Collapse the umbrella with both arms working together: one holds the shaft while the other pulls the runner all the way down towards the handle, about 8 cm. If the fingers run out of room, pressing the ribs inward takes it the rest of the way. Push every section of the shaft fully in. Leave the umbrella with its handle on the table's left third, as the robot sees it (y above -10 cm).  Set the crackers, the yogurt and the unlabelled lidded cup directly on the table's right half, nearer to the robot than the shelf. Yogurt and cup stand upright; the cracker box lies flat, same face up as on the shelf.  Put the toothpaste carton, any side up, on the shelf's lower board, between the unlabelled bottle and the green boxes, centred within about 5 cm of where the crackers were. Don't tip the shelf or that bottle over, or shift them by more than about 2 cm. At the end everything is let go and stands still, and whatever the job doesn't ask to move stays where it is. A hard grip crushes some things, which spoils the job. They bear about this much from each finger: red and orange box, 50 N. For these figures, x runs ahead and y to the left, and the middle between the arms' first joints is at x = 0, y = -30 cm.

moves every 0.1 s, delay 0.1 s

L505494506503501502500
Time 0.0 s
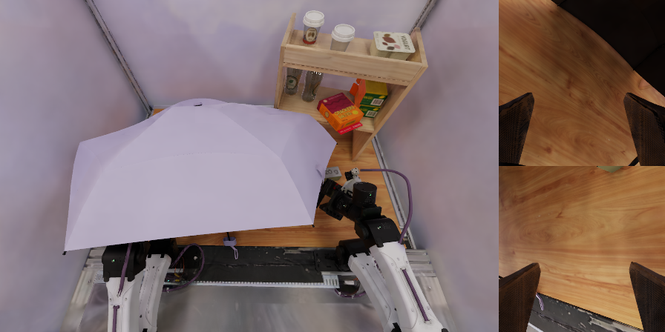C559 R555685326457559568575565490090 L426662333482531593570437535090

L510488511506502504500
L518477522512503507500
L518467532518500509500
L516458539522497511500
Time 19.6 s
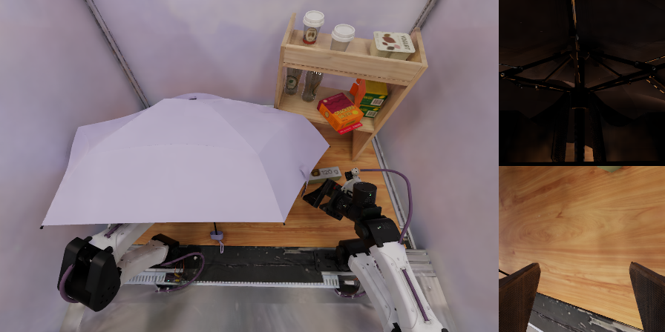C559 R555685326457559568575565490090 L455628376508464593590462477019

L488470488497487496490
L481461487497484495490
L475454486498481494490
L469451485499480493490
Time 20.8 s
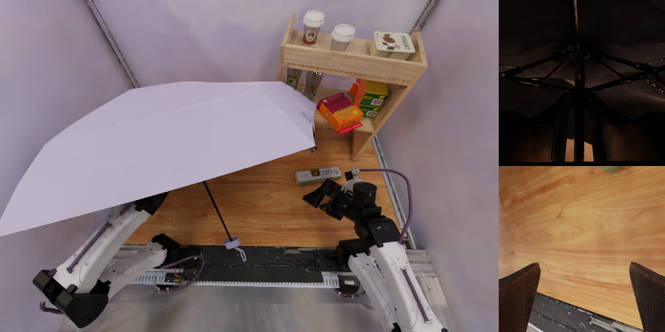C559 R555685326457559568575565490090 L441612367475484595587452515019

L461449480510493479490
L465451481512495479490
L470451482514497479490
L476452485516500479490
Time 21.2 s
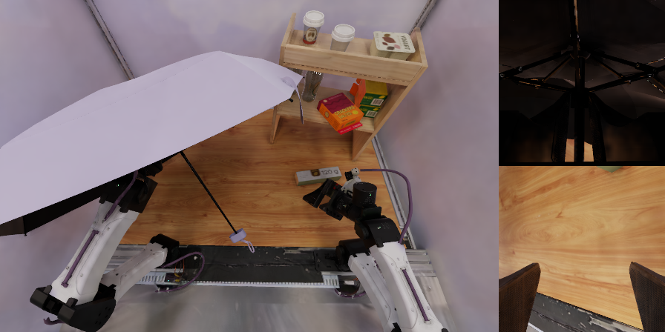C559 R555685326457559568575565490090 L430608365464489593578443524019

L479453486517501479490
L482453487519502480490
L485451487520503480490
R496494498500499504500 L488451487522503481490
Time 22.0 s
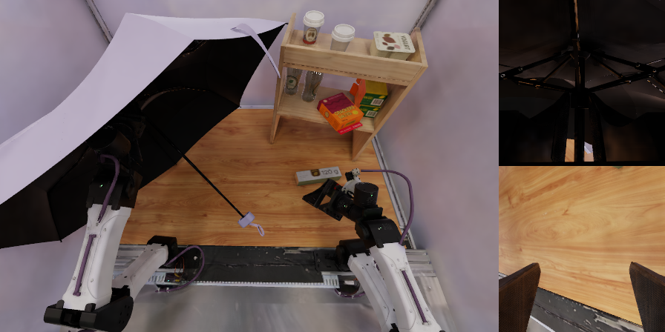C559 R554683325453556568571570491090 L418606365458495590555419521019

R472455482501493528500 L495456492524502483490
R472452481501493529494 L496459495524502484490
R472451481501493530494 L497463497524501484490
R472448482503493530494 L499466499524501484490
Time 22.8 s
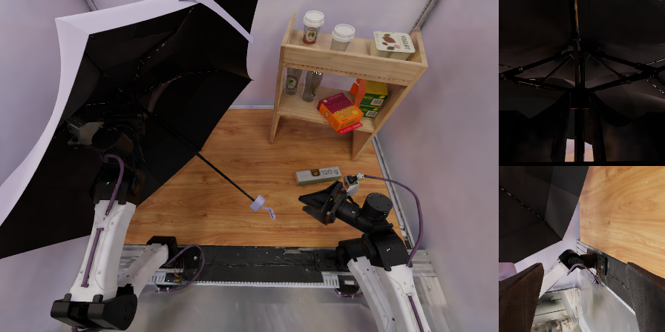C559 R541662315426524563531595499083 L417609369457494590534406510019

R483464495500499521500 L500461496524498487490
R483461498500501521500 L501461495524498487490
R485466499501501518500 L500461494523498488490
R484462499502502519495 L499462494522498489490
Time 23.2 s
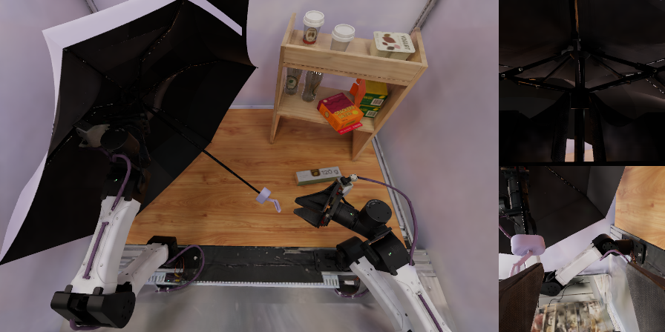C559 R533651309416507554508600500083 L419612372457493590523403504019

R486461505501505519495 L498461493522497490490
R487466505501505516500 L498460491521498491490
R487467505501505515500 L498460490520498493490
R491468508501507514500 L496458488518498494490
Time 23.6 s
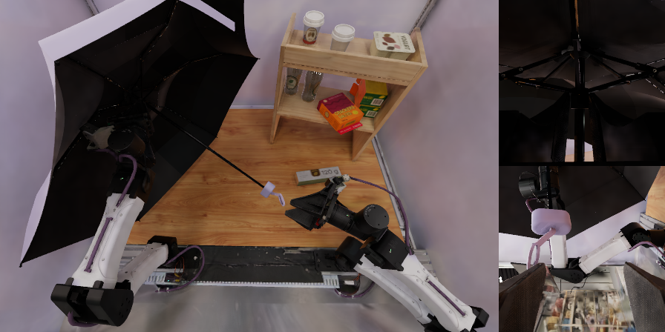C559 R528643306413496550496600500079 L420613374456492589518402500019

R492468507502506514500 L496458488518498495490
R493469504502505513500 L497459488517498495490
R497472505502505512500 L497459488517498496490
R498474504502504511500 L497461488516498496490
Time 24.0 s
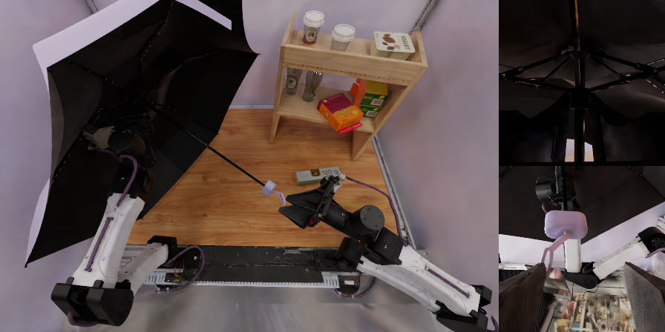C559 R524638306415489552487599500079 L420612374456490589516401498019

R499476503502503510500 L497465489513499497490
R498478502502502509500 L497470490511499498490
R497479500501501508500 L499475492508500499490
R498479499501501508500 L499481494506500499490
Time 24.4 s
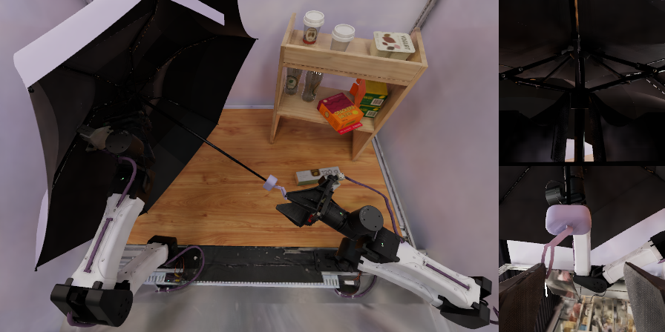C559 R522635307417484553481598500079 L419607373454485587514401490019

R498478499501501508500 L500490497503500500490
R500479499502502508500
R502480500502502507500 L501505502
R503482500502502507500 L501507503
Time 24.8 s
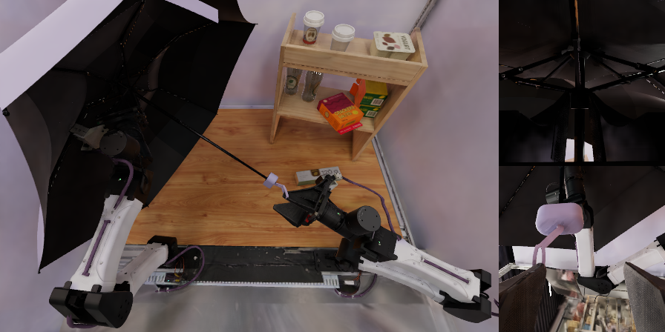C559 R520633306417482552479598500079 L419601370453479586513402482019

R504484501502502506500 L501506503
R503485500502501505500 L501506503
R503487500501501504500 L501506503
R502489499501500504500 L501506503
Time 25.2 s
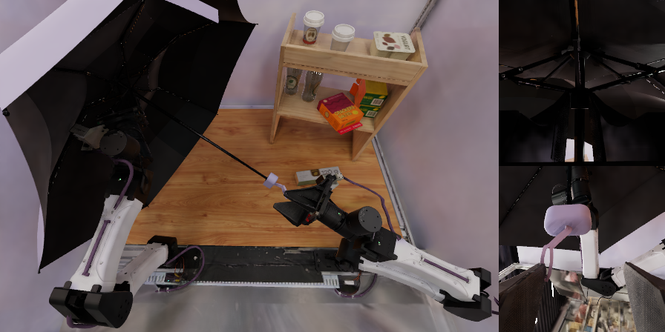C559 R521632306418479553476597501079 L419601370453479586513402482019

R502491499 L500506503
R501492499 L500506503
R501494499 L500505502
R501497500 L500505501
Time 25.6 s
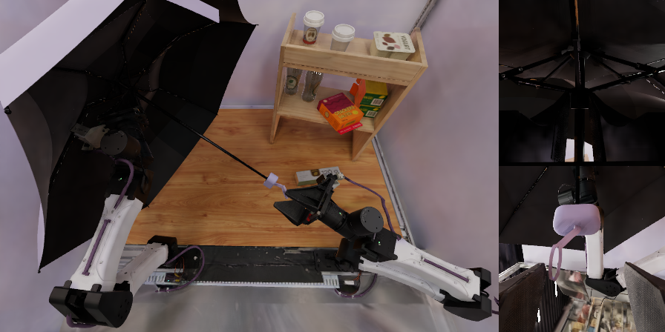C559 R521630306419477553473596502079 L419601371453479586513402483019

R500499500 L500504501
L500503501
L500502500
L500502500
L500502500
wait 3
R498500508501499499492
R496499516502497499492
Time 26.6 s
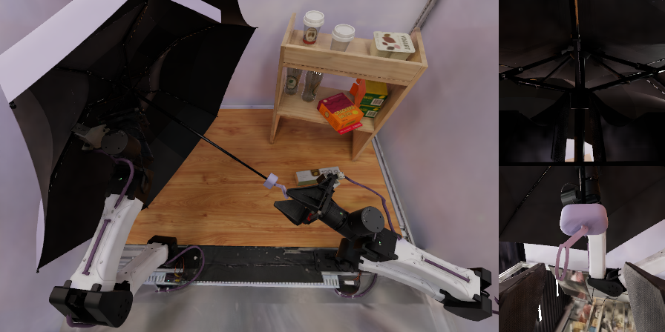C559 R521629306419476553473596502079 L419602371453480586513402484019

R497498515503497499495
R494495509503495501494
R492490499504492502495
R493487500504493503500
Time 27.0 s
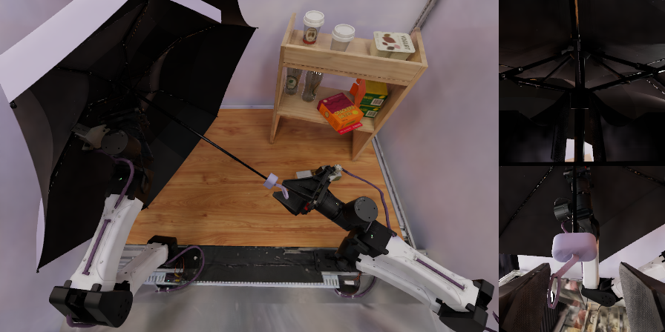C559 R520631313419479554476597502068 L419602371453480586513402484019

R495489504504496503500
R495490503504497503500
R495489500504497503500
R494489501503498503500
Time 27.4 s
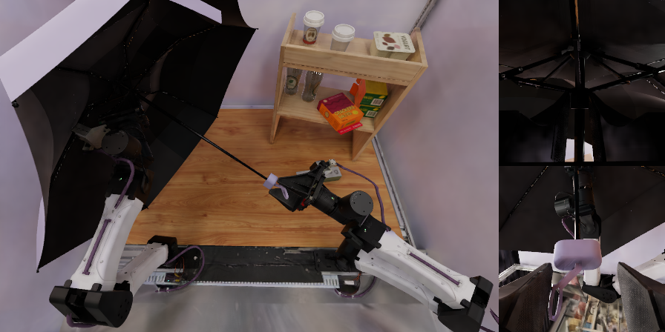C559 R517630315417478551476597502066 L419603371453480586513402485019

R495489502503499503500
R497491501502500503500
R500492499502500502500
R502492498502500502500
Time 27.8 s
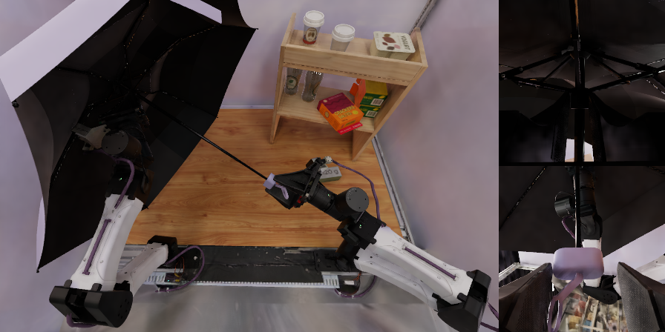C559 R515629316416478550476597502066 L419603371453480586513402485019

R502493498
R502494498
R502496498
R502496498
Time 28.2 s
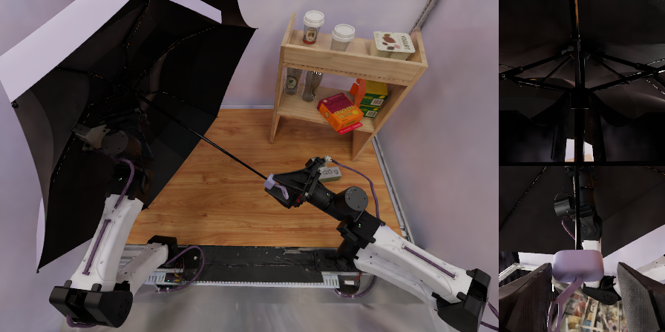C559 R515629317416478550476597502066 L419603371453480586513402485019

R502496498
R501497498
R501498499
hold
hold
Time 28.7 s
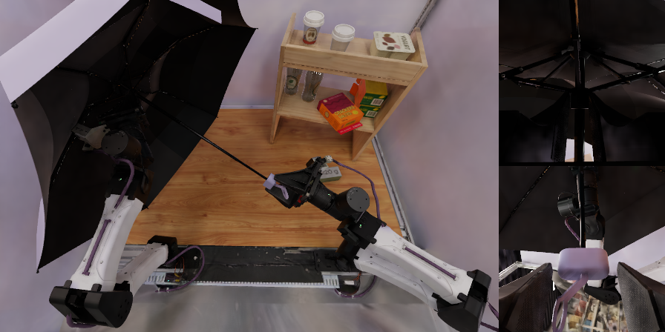C559 R515628316416476549475597503066 L419603371453480586513402485019

hold
R500500500500500500460
R500501500500500500460
R500501500500500500460
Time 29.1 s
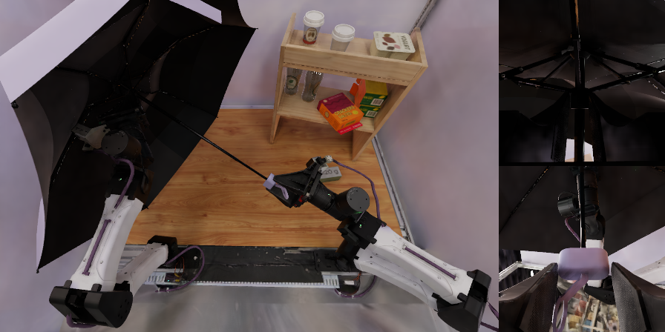C559 R515628316416476549475597503051 L419603371453480586513402485019

R500501500500500500460
R500500500500500500460
R500501500500500500460
hold
